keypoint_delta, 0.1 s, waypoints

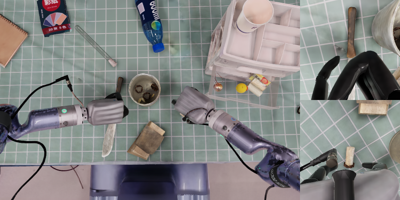R 114 747 59, 1 100 -5, -83 3 55, 53, tips -1 89 128, -12 132 147, -13 78 80, -33 85 79, -50 86 72. L -139 751 70, -3 98 17, 99 5 -15, 44, tips 16 91 123, 35 129 145, 29 86 80, 43 86 70, 61 88 61. Camera 801, -2 99 11, 100 2 0

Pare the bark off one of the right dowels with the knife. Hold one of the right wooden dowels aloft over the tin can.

R499527493493500502505498503i500500500 L499527499508501498494500499t500500499i500499500l500500500
